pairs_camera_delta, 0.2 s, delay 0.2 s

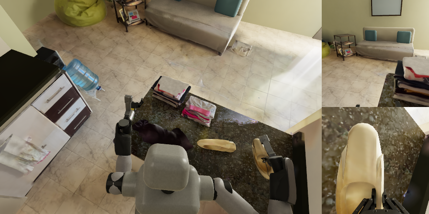R 671 317 1022, 41 17 90, 89 -28 -36, 9. L -175 -55 1175, 15 -66 74, 99 14 -8, 70. Camera 1135, 2 -54 -84

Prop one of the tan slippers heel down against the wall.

R: position x=+22 y=-5 z=-7 rotation rx=+3.6 ry=+4.4 rz=-0.6 grip=-9
